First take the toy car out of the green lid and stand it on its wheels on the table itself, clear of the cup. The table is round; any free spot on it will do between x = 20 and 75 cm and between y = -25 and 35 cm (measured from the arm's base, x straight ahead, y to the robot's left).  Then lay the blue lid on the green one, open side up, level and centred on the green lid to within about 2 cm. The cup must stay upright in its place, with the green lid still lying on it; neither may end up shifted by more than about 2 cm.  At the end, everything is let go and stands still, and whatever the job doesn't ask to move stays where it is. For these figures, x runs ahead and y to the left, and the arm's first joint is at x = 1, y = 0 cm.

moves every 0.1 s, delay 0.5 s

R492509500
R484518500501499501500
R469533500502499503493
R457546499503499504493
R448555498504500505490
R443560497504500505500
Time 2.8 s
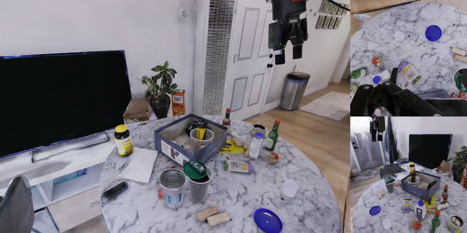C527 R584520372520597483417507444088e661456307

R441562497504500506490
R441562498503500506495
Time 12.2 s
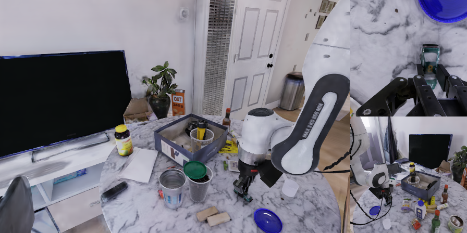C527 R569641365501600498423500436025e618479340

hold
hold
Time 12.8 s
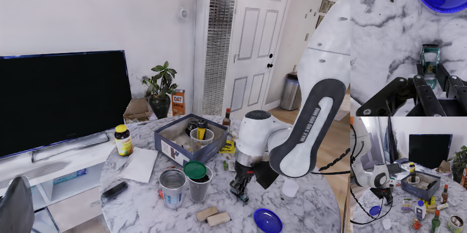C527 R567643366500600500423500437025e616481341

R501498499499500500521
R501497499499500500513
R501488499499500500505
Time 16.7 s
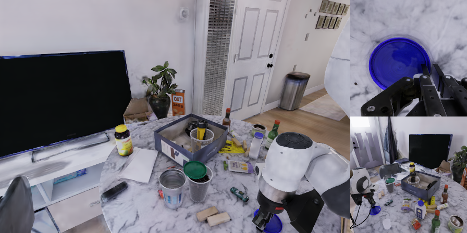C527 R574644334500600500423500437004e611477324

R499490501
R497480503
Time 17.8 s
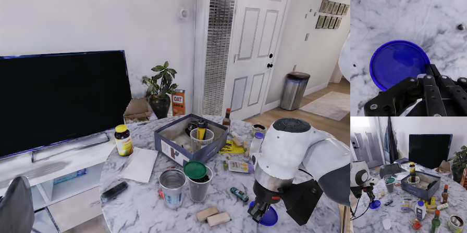C527 R567628335499600500421499438004e626467322

R430486535497498497497
R425500536496498497497
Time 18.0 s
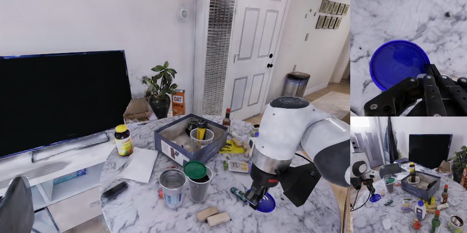C527 R562615339499600501421500438004e635462319

R422507538496497496497
R429510536497497496497
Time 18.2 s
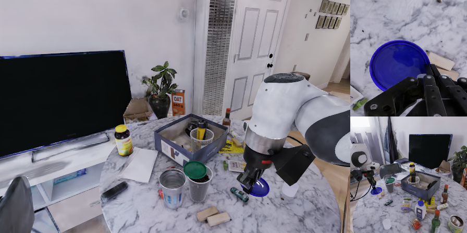C527 R555604343498600503422500438004e638460317

R436510534497497496497
R450513527498497497497
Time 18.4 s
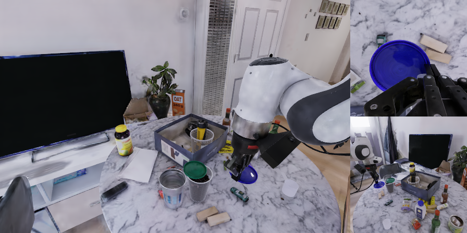C527 R545599348497600503421499438004e636462319

R462514520498496497497
R476516513498496497497
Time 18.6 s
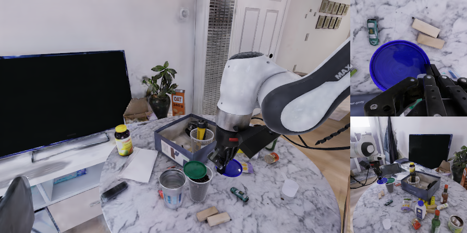C527 R534598353497600502421499439004e629465322

R486516507498496497497
R494510503498496497497
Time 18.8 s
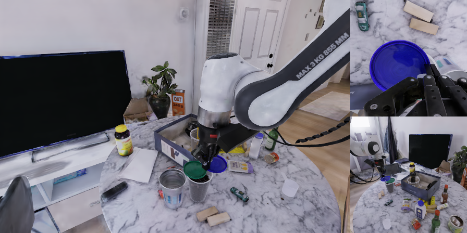C527 R524600358497600502421499439004e622470326

R498503501498496497497
R500498500499496498497
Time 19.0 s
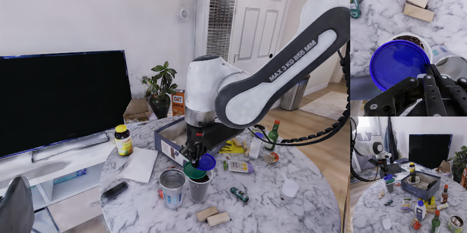C527 R517602361497600501421499439004e616475329

R501495500499496498497
R501495500499496498497
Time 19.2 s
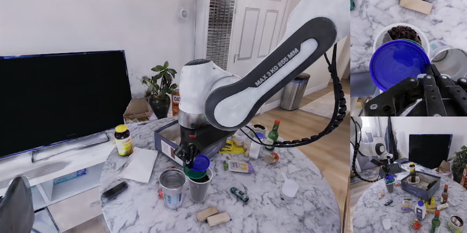C527 R514605363498600501421499439004e613478331

R502496499499496498497
R502496499499497498497
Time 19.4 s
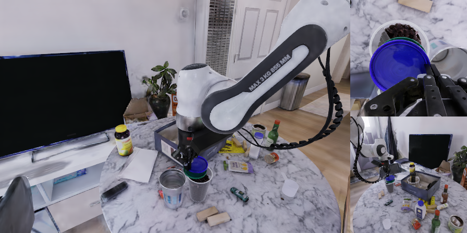C527 R514607363498600501421499439004e612479332

R501498499
R501499498
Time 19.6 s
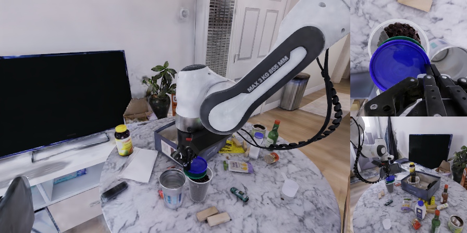C527 R513607363498600501421499439004e612480332

R500499498
hold
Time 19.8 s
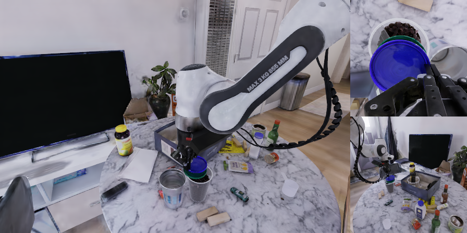C527 R513607363499600501422500437004e612480332

hold
hold
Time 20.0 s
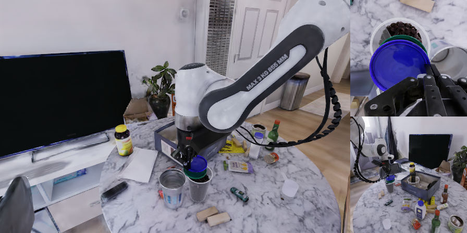C527 R514606364500600501423500436004e612480332

hold
R500505499
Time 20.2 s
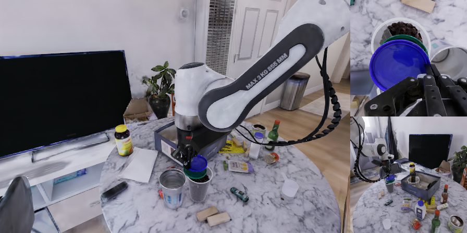C527 R514606364500600500423500436004e612480332

R500509499
R500512499
R499514499
R498513500
R497512501
R496509501
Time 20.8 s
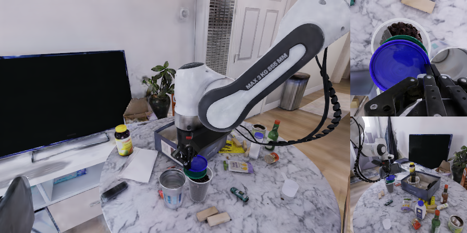C527 R514607363500600500423501436004e611480332

R495506502
R494504502
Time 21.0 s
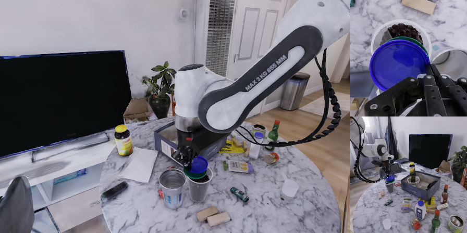C527 R515608363501600500423501436004e611480332

R493503503
R493503503
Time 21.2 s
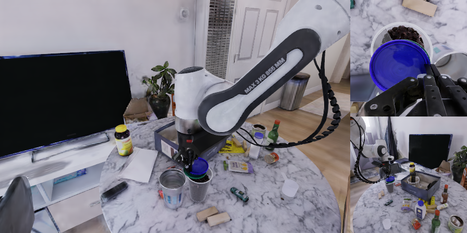C527 R515610363502600499423501436004e611481332

R495503502
R497503502
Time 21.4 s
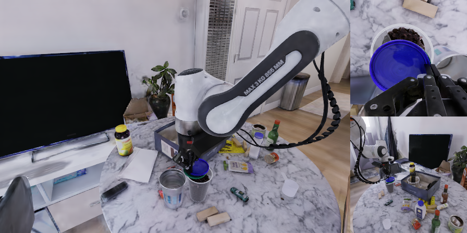C527 R516610362503600499423501436004e610481332

R499502501
hold
